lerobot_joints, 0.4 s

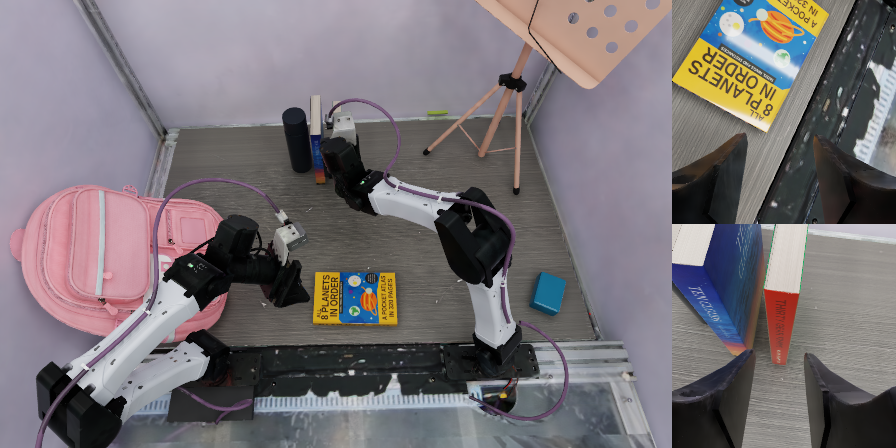R joints 42 116 85 6 34 12, 476 10 170, 93 9 -35, 11 -99 3, 37. L joints -35 49 39 -36 34 4, 132 100 169, 15 -79 -60, -83 -42 35, 45. Camera -188 6 964, 51 2 -86, -2 -100 -4
{"right_j1.pos": 42.3, "right_j2.pos": 116.1, "right_j3.pos": 85.3, "right_j4.pos": 6.4, "right_j5.pos": 34.5, "right_j6.pos": 12.3, "right_grip.pos": 43, "left_j1.pos": -35.1, "left_j2.pos": 49.2, "left_j3.pos": 39.4, "left_j4.pos": -36.0, "left_j5.pos": 34.3, "left_j6.pos": 4.2, "left_grip.pos": 52}

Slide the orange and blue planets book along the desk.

{"right_j1.pos": 41.7, "right_j2.pos": 106.1, "right_j3.pos": 79.1, "right_j4.pos": -13.4, "right_j5.pos": 16.2, "right_j6.pos": 8.6, "right_grip.pos": 45, "left_j1.pos": -47.8, "left_j2.pos": 51.5, "left_j3.pos": 40.1, "left_j4.pos": -35.6, "left_j5.pos": 12.7, "left_j6.pos": -25.8, "left_grip.pos": 51}
